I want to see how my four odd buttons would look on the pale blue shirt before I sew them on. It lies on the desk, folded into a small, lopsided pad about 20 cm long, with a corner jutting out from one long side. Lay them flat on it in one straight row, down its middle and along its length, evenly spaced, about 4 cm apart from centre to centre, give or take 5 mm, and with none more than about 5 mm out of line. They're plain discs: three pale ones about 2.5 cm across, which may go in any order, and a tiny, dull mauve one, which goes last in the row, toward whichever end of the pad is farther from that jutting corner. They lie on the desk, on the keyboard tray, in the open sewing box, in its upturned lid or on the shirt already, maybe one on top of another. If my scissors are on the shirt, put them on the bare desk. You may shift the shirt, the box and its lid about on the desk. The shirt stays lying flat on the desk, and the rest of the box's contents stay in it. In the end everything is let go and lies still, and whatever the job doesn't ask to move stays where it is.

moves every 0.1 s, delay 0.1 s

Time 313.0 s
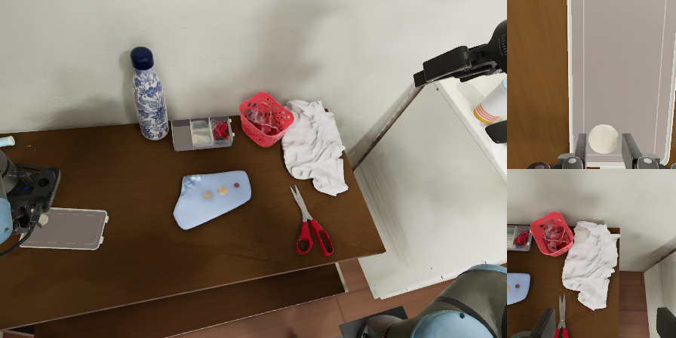C558 R588582350487588545596500528087 L406685319500600500502500400034

L500503500
L500503500
L500503499
L501503499
L501504499
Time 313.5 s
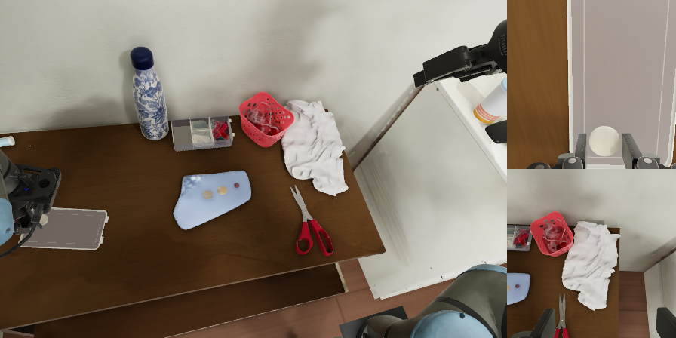C558 R588582350487588545596500528087 L406686319500600500502500400034

L501503500
L501502500
L501501500
hold
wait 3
L500500500500500500466
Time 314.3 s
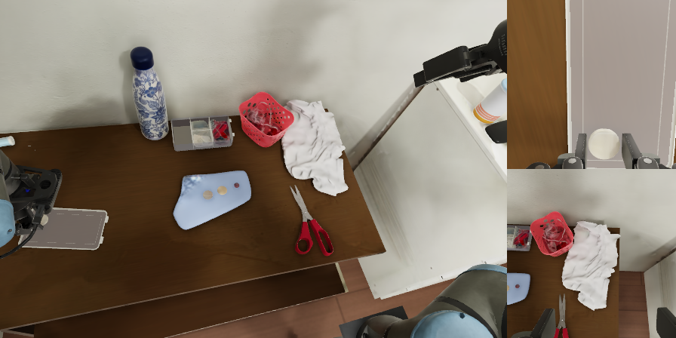C558 R588582350487588545596500528087 L406686319500600500502500400034

L500500500500500500466
L500500500500500500468
L500500500500500500473
L500500500500500500473
L500500500500500500473
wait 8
L500493500
L500486500
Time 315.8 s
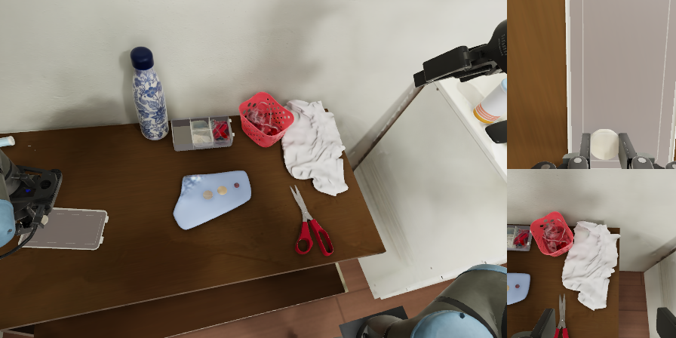C558 R588582350487588545596500528087 L406686319500600500502500400027

L500483501
L502485501
L504488502
L506487502
L504491502
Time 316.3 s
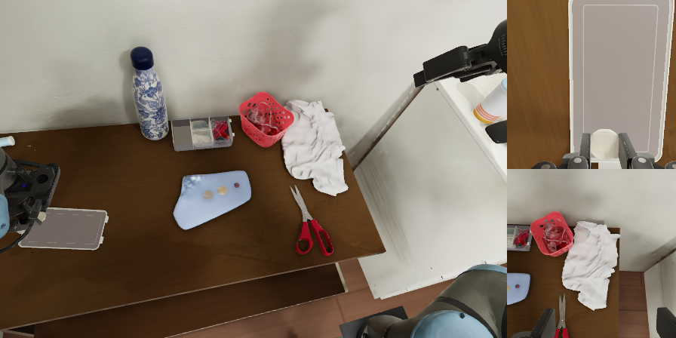C558 R588582350487588545596500528087 L407681319501600500502500400027

L502495501
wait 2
L502499503
L510499508500498501490
L522499515500496500490
L536499521500493500490
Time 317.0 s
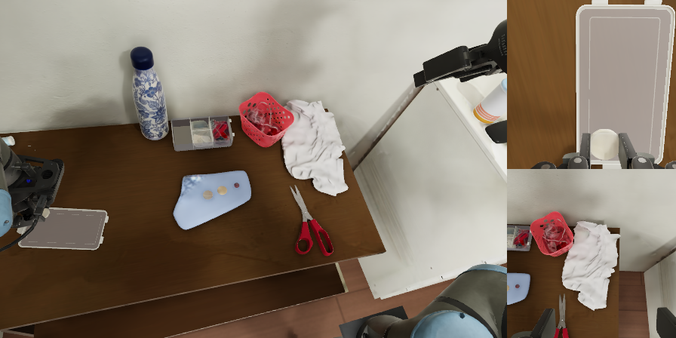C558 R588582350487588545596500528087 L411679321500600500504500400027

L548499525500492500490
L560499528500490500490
L568499527499490500490
L576499526500489500490
L581500522500489500490
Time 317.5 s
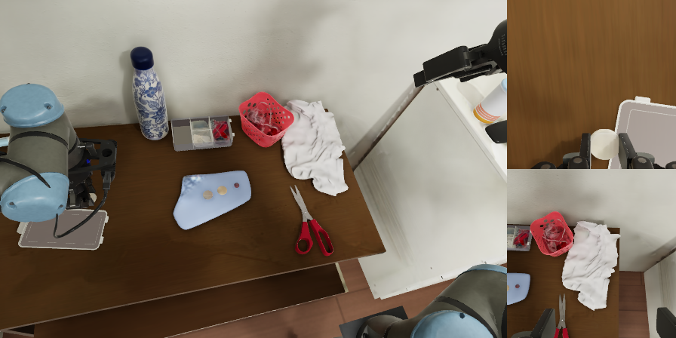C558 R588582350487588545596500528087 L435678332500600500518500402027

L584500517500488500490
L583500511499488500490
L580500505500489500490
L572501501500491500490
L561502498500493500490
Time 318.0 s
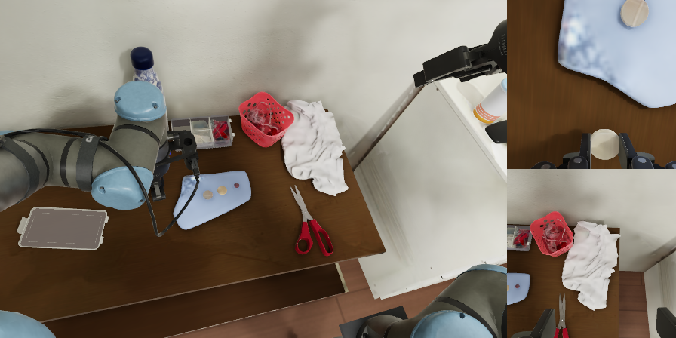C558 R588582350487588545596500528087 L472678338500600500535500406027

L546501497500494500490
L529501497500496500490
L513500498
L503501500
hold
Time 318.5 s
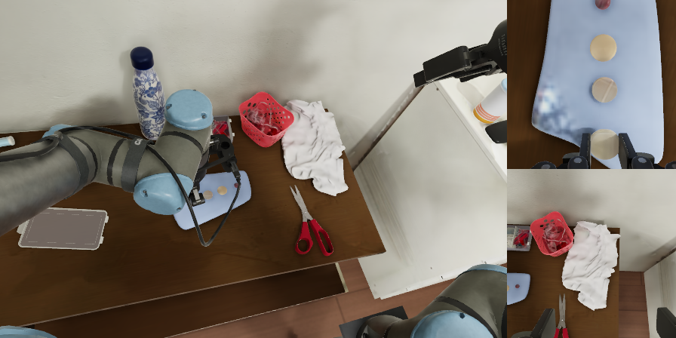C558 R588582350487588545596500528087 L488678337500600500541500409027

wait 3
L502504501
L505508501
L505510501
L504510500
L501509500
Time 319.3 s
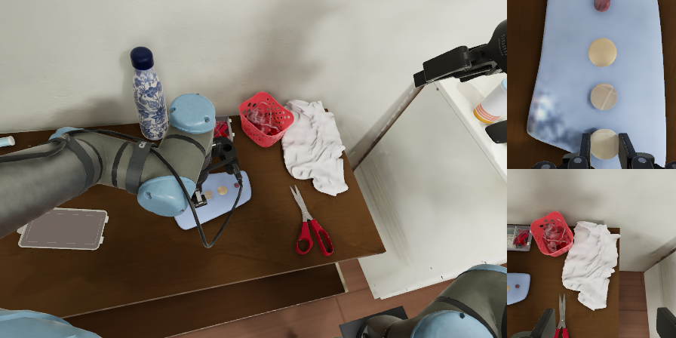C558 R588582350487588545596500528087 L490681337500600500541500409027

L501508499
L500506499500500501514
L500504499500500501508
L500502499500500500508
hold
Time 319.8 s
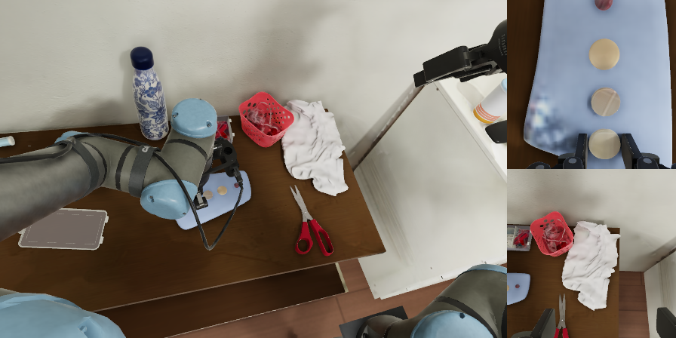C558 R588582350487588545596500528087 L490684337500600500541500409035

L500496499
L499490500
L495476498500500500540
L491464497500500500540
L483457494500500500540
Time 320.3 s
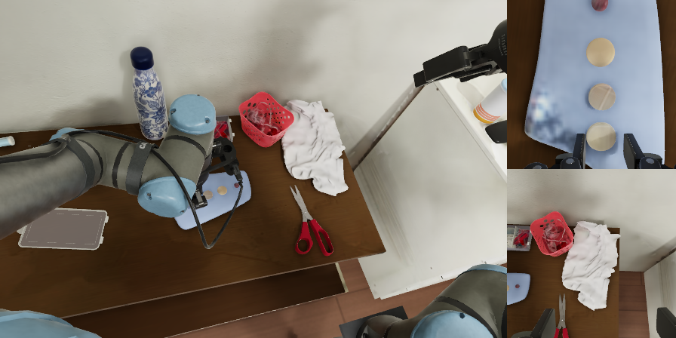C558 R588582350487588545596500528087 L489679336500600500541500409043

L478457492500500500537
L483472494501500500525
L492488496500500500513
hold
hold
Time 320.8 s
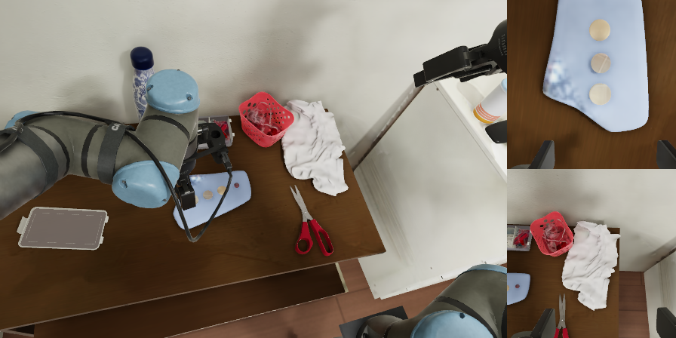C558 R588582350487588545596500528087 L483667334500600500541500409087

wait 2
L496496502501499500500
L483485506502494499500
L463469510503488497500
L442453511504481495500
L425439510506476494500
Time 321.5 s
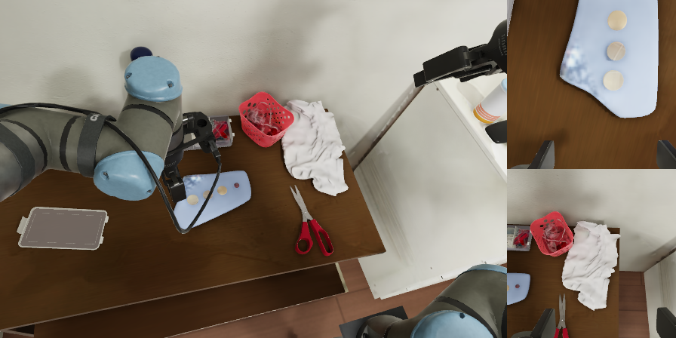C558 R588582350487588545596500528087 L475660336502600502549501413087

L412429504508471494500
L404422494509468494500
L400418482510465493500
L401416469511464494500
L407417457512463494500
